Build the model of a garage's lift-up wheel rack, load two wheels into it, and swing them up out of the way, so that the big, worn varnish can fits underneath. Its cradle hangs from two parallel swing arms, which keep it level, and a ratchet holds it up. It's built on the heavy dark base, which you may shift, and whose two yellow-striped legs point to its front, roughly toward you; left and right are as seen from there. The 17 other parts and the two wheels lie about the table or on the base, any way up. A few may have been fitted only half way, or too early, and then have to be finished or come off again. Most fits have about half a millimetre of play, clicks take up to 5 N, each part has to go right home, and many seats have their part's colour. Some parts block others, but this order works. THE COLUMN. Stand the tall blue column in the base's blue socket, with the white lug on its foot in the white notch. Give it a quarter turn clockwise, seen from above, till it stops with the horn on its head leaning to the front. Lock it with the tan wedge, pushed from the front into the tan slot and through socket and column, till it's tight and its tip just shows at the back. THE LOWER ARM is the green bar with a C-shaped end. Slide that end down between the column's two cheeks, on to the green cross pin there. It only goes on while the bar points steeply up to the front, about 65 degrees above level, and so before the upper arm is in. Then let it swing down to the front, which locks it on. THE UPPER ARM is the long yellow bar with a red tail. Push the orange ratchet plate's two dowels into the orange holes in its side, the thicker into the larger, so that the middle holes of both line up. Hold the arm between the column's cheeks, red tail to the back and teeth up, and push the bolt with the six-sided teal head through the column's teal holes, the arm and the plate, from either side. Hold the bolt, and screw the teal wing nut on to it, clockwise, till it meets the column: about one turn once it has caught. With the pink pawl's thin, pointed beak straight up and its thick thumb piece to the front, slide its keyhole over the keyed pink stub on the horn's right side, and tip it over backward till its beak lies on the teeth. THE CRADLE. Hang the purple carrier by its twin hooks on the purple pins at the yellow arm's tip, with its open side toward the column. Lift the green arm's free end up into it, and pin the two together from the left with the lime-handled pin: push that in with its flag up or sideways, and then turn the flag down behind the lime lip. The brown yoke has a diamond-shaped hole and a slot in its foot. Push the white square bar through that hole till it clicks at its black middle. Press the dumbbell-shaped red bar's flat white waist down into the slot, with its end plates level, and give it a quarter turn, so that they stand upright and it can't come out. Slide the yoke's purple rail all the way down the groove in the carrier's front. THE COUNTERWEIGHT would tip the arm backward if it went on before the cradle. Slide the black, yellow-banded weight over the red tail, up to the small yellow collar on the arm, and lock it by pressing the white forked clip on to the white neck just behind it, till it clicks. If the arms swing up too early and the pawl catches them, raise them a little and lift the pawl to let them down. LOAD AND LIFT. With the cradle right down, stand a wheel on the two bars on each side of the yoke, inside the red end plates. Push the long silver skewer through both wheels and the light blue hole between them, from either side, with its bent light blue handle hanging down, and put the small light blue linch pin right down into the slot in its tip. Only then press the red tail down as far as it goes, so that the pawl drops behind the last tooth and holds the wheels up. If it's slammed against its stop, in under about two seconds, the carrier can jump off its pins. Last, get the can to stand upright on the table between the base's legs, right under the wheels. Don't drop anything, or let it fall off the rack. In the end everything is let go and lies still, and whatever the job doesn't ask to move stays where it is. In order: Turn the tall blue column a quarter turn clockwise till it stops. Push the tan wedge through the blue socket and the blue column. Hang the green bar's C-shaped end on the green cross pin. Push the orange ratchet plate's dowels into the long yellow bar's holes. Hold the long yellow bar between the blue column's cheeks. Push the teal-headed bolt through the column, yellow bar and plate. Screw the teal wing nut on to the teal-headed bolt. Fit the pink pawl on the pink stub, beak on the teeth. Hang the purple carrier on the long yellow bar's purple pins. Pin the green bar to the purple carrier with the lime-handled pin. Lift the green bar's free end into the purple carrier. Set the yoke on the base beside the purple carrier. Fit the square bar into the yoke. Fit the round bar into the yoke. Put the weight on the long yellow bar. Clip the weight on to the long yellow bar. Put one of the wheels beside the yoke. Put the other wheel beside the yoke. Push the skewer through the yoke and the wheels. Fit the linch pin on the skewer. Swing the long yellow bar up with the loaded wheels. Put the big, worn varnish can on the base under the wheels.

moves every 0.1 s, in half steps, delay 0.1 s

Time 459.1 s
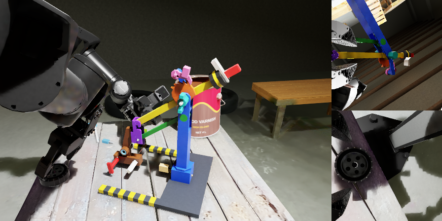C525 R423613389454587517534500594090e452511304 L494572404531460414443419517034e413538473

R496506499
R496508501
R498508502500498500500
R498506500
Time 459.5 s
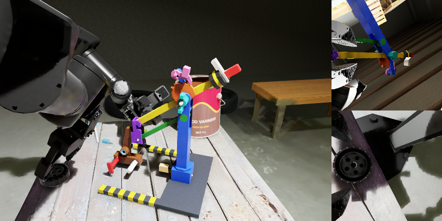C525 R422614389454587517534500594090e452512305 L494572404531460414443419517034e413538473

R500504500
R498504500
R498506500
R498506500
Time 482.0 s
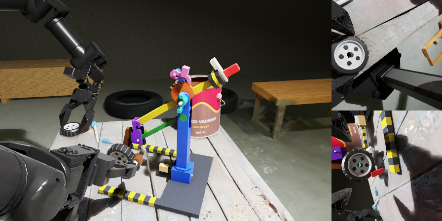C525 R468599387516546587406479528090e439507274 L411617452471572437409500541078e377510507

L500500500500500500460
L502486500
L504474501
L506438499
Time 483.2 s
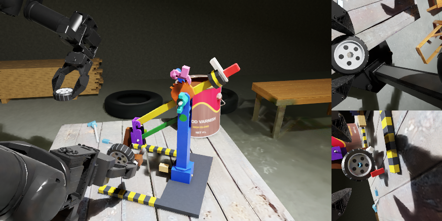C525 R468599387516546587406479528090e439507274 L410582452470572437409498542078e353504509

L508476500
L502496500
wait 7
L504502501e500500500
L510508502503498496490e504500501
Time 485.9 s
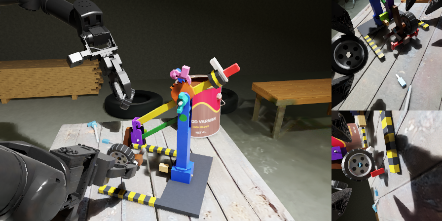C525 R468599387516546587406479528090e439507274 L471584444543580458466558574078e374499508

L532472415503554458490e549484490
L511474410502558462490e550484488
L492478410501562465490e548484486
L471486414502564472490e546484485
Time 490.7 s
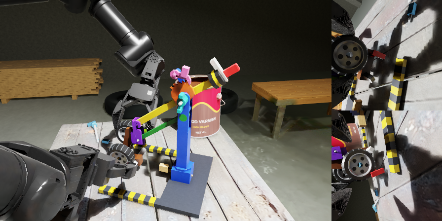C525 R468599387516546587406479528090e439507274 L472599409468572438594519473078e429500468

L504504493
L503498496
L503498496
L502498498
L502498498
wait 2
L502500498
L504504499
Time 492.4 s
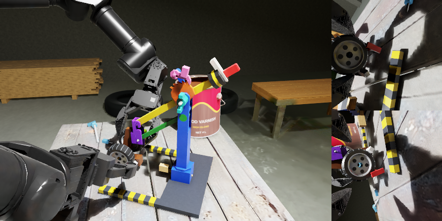C525 R468599387516546587406479528090e439507274 L474603408468571438594519473078e430505465

L500506500
L504506499
L502504498
hold
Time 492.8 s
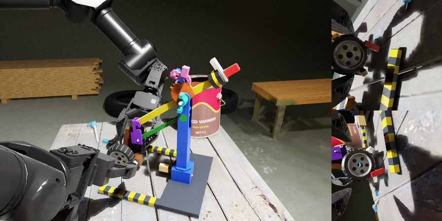C525 R468599387516546587406479528090e439507274 L475604408468571438594519473078e430507464

hold
hold
hold
L500500500500502500514
L500500500500502500514
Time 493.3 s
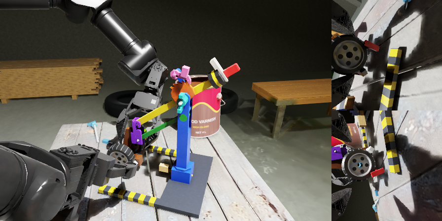C525 R468599387516546587406479528090e439507274 L475605408468571438594519473078e430507464

L500502500500500500512
L500502502500500500507
hold
hold
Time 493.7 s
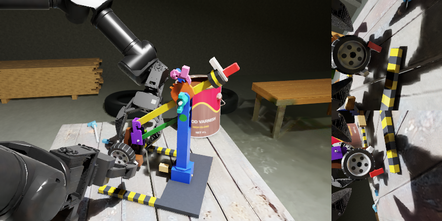C525 R468599387516546587406479528090e439507274 L475604407468571438594519472091e431507464

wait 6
L510478519e499492506
L529436555e494478517
L541422566e493472523
L533450540e495482513
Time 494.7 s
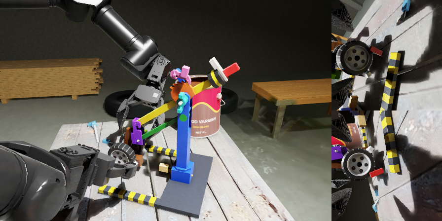C525 R468599387516546587406479528090e439507274 L477598414466571438594520472091e430506465

L511486506
hold
hold
hold
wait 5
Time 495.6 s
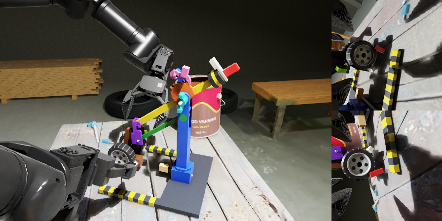C525 R468599387516546587406479528090e439507274 L480594417468571438594519472091e429504467

L502496498498498500500e499498504
L509488494492490498500e496494511
L519474486484480497500e489488524
L530460486478470497500e482482535
L540446486472460498500e476480544
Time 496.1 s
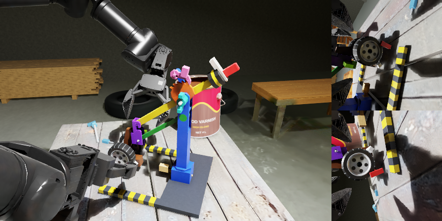C525 R468599387516546587406479528090e439507274 L482592415473568432596516478091e429503469

L553432491468450497500e468474553
L563420503463442500500e461472559
L570410517459434502500e452472561
L576406538456428505500e446472564
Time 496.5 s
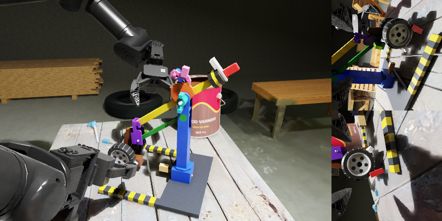C525 R468599387516546587406479528090e439507274 L496575412507545411598513515091e421498480

L573406560455424511500e437474566
L568412584454420517500e429476565
L554426601452418525500e421480563
L536450612453420531500e418486558
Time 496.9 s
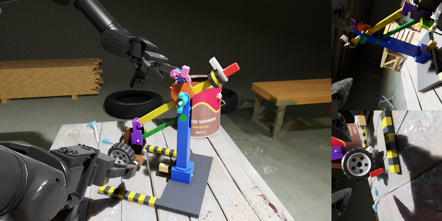C525 R468599387516546587406479528090e439507274 L512557426555519419574534559091e409493492

L511472611451426537500e416492552
L489498602450432543500e414498547
L464520582451438547500e414504541
L443536557453448549500e415510535
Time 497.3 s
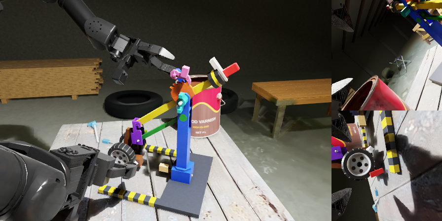C525 R468599387516546587406479528090e439507274 L515553449586518453522570567091e393492502

L427542527453458549500e419514528
L416544501455466548500e426516521
L410542473458476546500e433518517
L413536459463484541500e440520512
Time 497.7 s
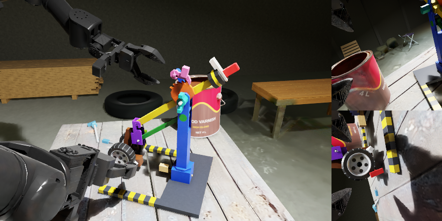C525 R468599387516546587406479528090e439507274 L500563454588538471475588541091e378495507

L421526451468490536500e449520508
L431518451473494529500e460518506
L448508456479498520500e471514504
L469502473487500512500e481508502
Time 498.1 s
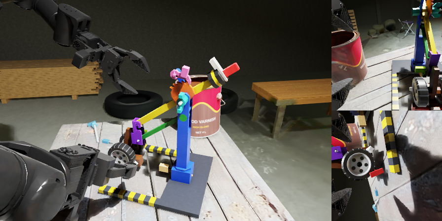C525 R468599387516546587406479528090e439507274 L485569446579552468452585520091e369498509

L486500489495500503500e492504500
L496498497
hold
hold
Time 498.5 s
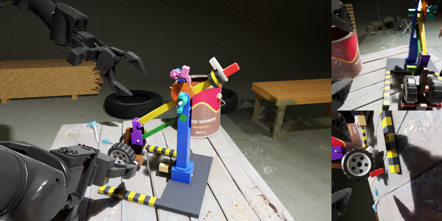C525 R468599387516546587406479528090e439507274 L483569443577554466449584517091e367499509

hold
L494510507499498506500e498502500
L482538527496490518500e487510501
L460574553493482535500e475520501
L435604574490476549500e461528500
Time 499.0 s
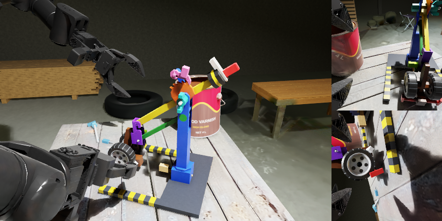C525 R468599387516546587406479528090e439507274 L480574447573560468441580513091e365500509

L408614585484472558500e449530498
L380614583478470565500e440528495
L363600579476468566500e434522492
L356578564474470564500e435516490
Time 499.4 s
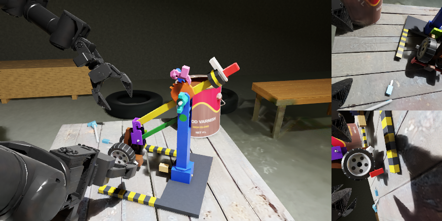C525 R468599387516546587406479528090e439507274 L459597462547583471412547490091e355505509

L359554550474474556500e439508489
L378532538474478546500e445502488
L404518529478482534500e457500491
L443506519488490520500e473498494
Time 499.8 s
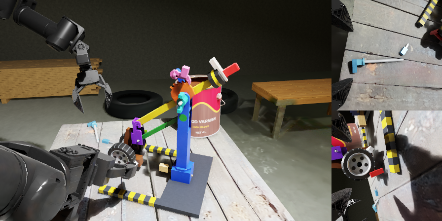C525 R468599387516546587406479528090e439507274 L434607470521590461405510471091e345507507

L478502508496496507500e488498498
L496500501
hold
hold
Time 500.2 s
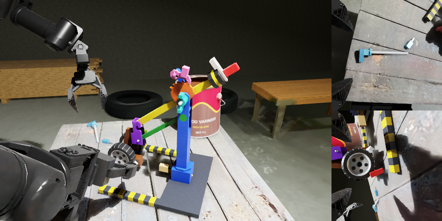C525 R468599387516546587406479528090e439507274 L427608472516589458406501467091e342507506

hold
L500506498500500500460
L501512494500500500460
L500518492500500500465
L497512493500500502480
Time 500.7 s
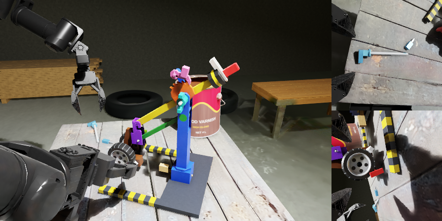C525 R468599387516546587406479528090e439507274 L428609471517589458406502466064e343507506

L497512493500502502494
L499512494
L497514493
L497512493
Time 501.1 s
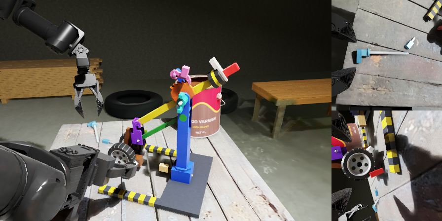C525 R468599387516546587406479528090e439507274 L428611470516589458406501467051e345507507

L499510496
L499510496
L499510496
L497510493
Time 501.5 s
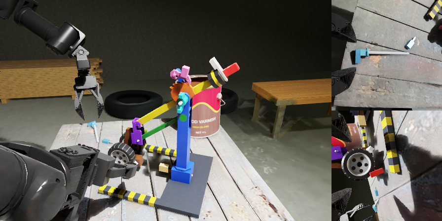C525 R468599387516546587406479528090e439507274 L428613470516589458406501467051e346507507

L499508496
L499508496
L499508496
L497510493
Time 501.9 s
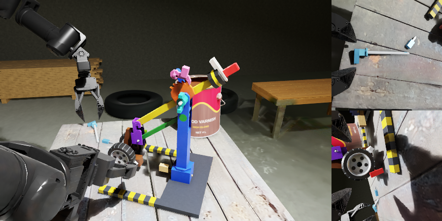C525 R468599387516546587406479528090e439507274 L428614469516589458406501467051e347507508

L497508495
L499508496
L499510496
L499510496
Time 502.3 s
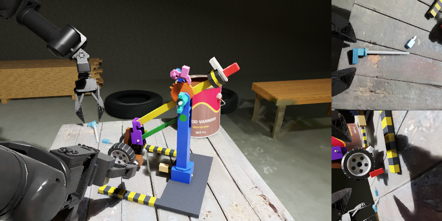C525 R468599387516546587406479528090e439507274 L428615468516589458406501467051e349507508

L497508495
L498504498
L496504497
L496502499
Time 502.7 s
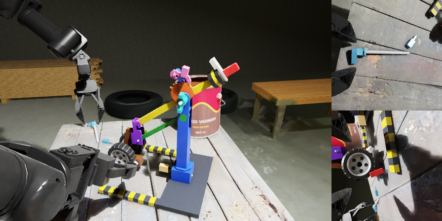C525 R468599387516546587406479528090e439507274 L429616468516589458406501467051e350506508

L496502497
hold
L498502500500500500460
L498502500500500500460
L500500500500500500460
L500500500500500500468
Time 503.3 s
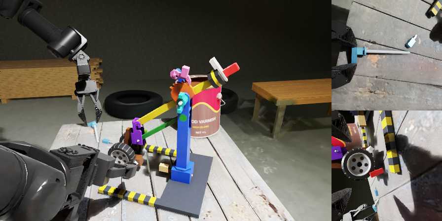C525 R468599387516546587406479528090e439507274 L428617468516589458406501467034e350506508

L500500500500500500468
L500500500500500500468
L500488500
L502474500
L506442501
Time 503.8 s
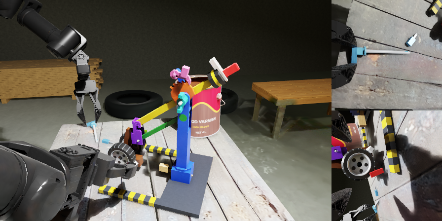C525 R468599387516546587406479528090e439507274 L428616468515589458406500467034e349506508

L510414502
L514402503
L514402503
L512440502
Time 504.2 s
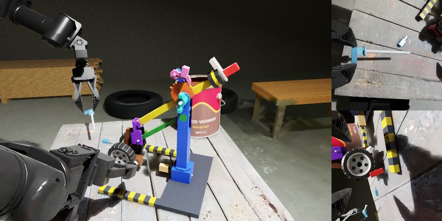C525 R468599387516546587406479528090e439507274 L427601467514589457406499467034e341507506

L512474502
L505494503
L505496503
L504496503
L504496501
L504498501
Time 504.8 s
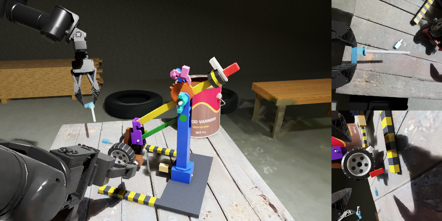C525 R468599387516546587406479528090e439507274 L428596468515589458406501467034e338507505

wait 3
L505500503e502500500
L516506514505500495490e506498501
L529514527508500489490e511494504
L539522539513500486490e521492506
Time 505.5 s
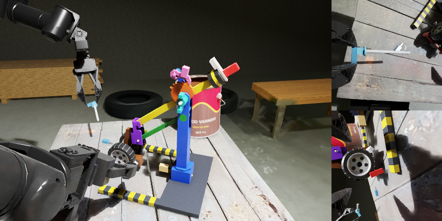C525 R468599387516546587406479528090e439507274 L431596470519590460406505467034e340507505

L554524552518500483490e529492508
L568526557519502479490e537492510
L577528561519504475490e545492511
L581530564522506474490e549492510
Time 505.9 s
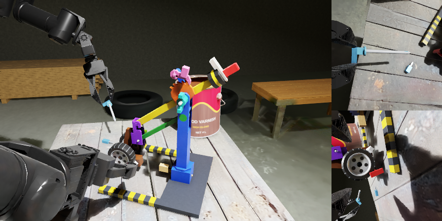C525 R468599387516546587406479528090e439507274 L445599480532590471408523469034e345505507

L589526564525510470490e555494510
L595522555523514468490e560496508
L597518545522516466490e564500505
L597514533522518466490e567504502
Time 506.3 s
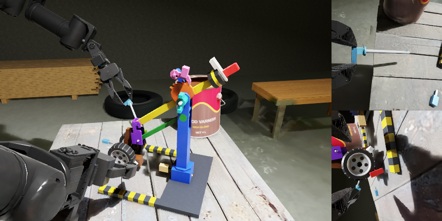C525 R468599387516546587406479528090e439507274 L465603492552584482415549482034e356504509

L593512515518522465490e570508498
L587510496514526464490e571512494
L574514481511528466490e571516491
L563514462509530467490e570522486
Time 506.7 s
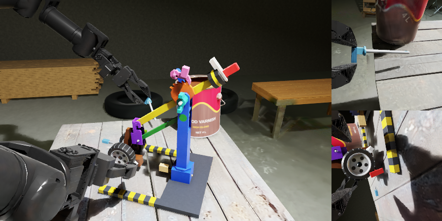C525 R468599387516546587406479528090e439507274 L485602494571568481431573502034e370506508

L552514446505532468490e569526484
L538514435500534471490e566530479
L526514426495534474490e564532477
L514514423492532478490e559534474
